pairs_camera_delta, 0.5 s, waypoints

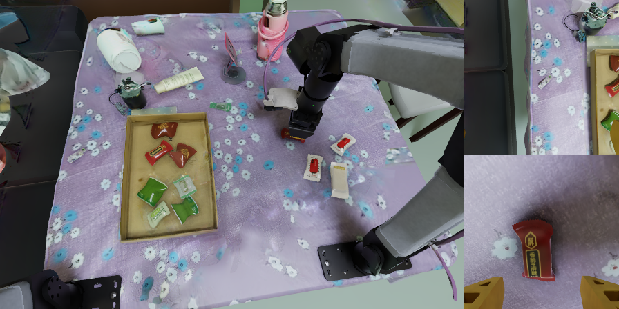R 168 -79 605, -5 41 91, 23 -88 41, 47. L -376 -89 285, -10 -8 99, 99 -7 9, 93. Camera 559, 5 -42 -90

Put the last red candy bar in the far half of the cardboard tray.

R: position x=+0 y=+22 z=+37 rotation rx=-1.6 ry=+0.3 rz=-0.8 grip=-5 | L: position x=+0 y=+0 z=+0
